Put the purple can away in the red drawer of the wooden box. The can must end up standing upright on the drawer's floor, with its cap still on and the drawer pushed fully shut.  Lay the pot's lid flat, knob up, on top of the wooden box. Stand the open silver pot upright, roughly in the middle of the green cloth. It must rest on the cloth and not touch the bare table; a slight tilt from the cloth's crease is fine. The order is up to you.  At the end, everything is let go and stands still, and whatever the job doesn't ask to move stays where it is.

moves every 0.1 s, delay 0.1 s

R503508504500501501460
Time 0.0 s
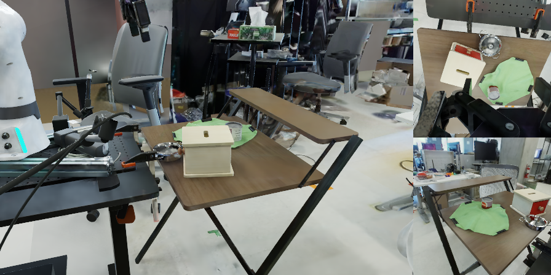C522 R453531486514598516452493588089e326449455

R505515507499502501460
R510527514498504502460
R514536519498506502460
R514533519498506502469
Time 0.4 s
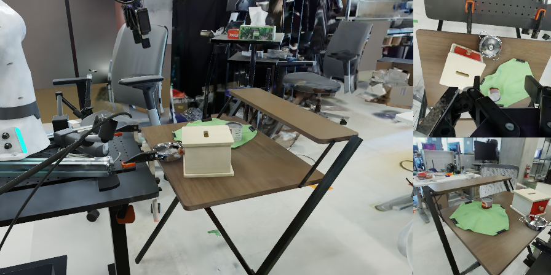C522 R453535488513598515453493588062e329448456

R515536520498507502479
R516537521499507502488
R517540523499508503500
R514530518499506502500
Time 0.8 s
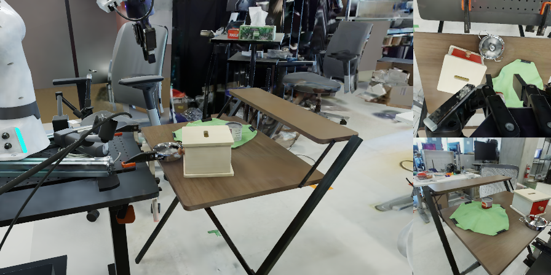C522 R457547493511599511459494591036e340443460

R514532518499506502500
R515534518499507502500
R516538520499508503500
R513530517499506502500
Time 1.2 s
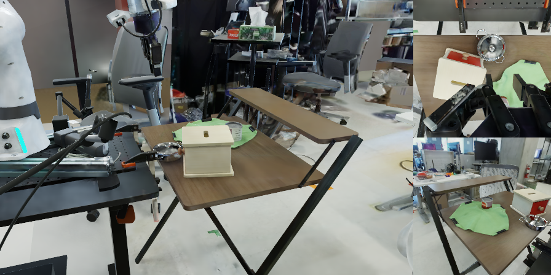C522 R460556497510599509463495593036e349441464

R513534515499507502500
R514536515499507502500
R514541515499508503500
R512532513499506502500
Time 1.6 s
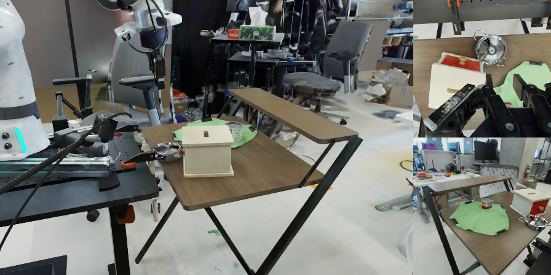C522 R462568500507600507468496595036e362439469

R512535511499507502500
R511538510499507502500
R510543510498508503500
R509534509499506502500
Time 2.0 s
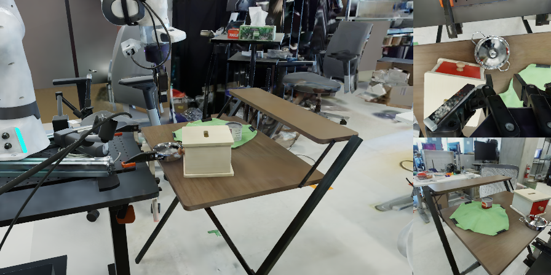C522 R463579501505600504473497596036e373440474

R509537508499507502500
R509538507499507502500
R508539506499507502500
R507533506499506502500
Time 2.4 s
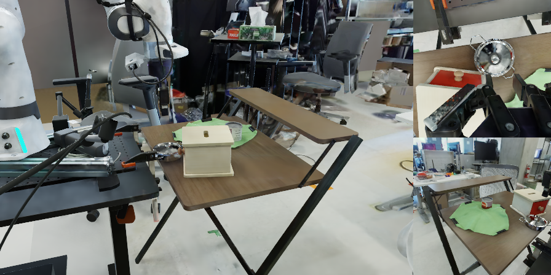C522 R463589502503600502477498597036e382441477

R507529506499506501500
R507525506499506501500
R507521506500505500500
R507518506500504500500
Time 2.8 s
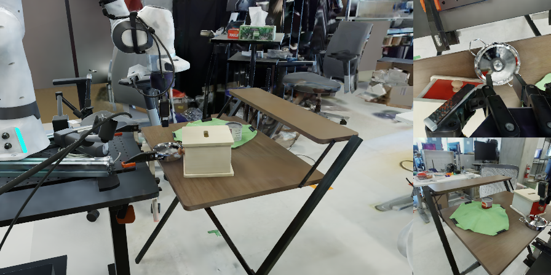C522 R463598502501600501481500598036e391444481

R507515506500504500500
R506511506500504500500
R506510506500504500500
R506509506500503500500
